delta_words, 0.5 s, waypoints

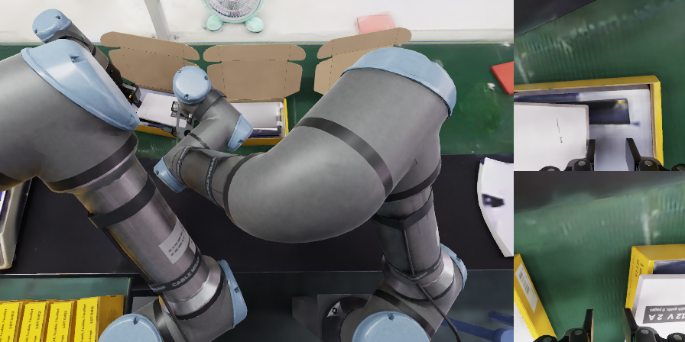R -173 817 471, -14 95 29, -97 -19 16, 30. L -374 817 526, 22 98 0, -94 21 28, 30. Camera 903, 1 94 35, 100 -1 0

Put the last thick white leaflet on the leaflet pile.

R right 142 down 1 near 101 ccw 9 tipleft 1 close 1 L right 140 down 5 near 132 ccw 8 close 1
